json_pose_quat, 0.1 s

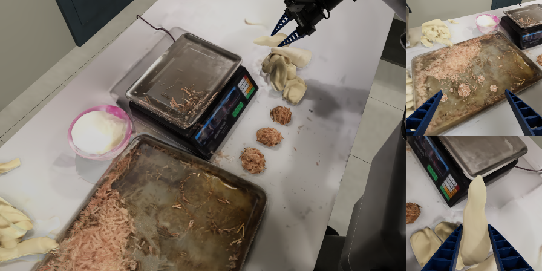R 423 -420 163, 47 38 -80, 79 -59 18, 41. L 243 414 269, 75 -31 -58, -37 -93 1, 101. Camera 288 341 770, 24 -46 -86, -87 -48 2
{"right": {"position": [0.423, -0.420, 0.163], "rotation": [0.058, -0.836, -0.448, -0.312], "gripper": 0.041}, "left": {"position": [0.243, 0.414, 0.269], "rotation": [0.089, 0.874, -0.169, 0.447], "gripper": 0.101}}

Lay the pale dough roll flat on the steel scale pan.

{"right": {"position": [0.447, -0.380, 0.189], "rotation": [0.058, -0.829, -0.451, -0.325], "gripper": 0.039}}
